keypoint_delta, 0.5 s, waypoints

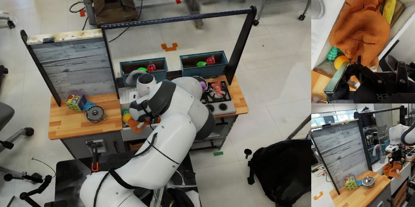R -48 1245 702, 0 100 -1, 68 -1 -74, 73. Camera 1271, 0 84 54, 100 0 0

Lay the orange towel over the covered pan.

R498516507504501496495501506
